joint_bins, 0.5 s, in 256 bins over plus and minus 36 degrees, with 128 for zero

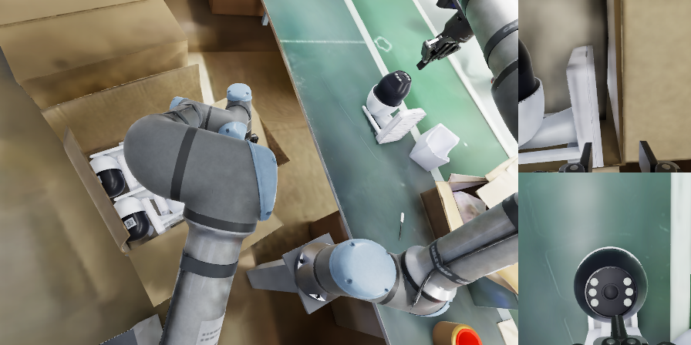R joints -128 -110 -78 -82 90 -28, 413 -769 238, 0 1 -100, -18 -98 -1, 0. L joints -124 -156 -71 -56 76 -39, 470 -284 -220, -30 -9 -95, 11 -99 6, 42. Camera 123 54 727, 25 -36 -90, -41 -88 24

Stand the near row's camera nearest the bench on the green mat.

128 128 128 128 128 128 0 128 127 130 125 129 128 122
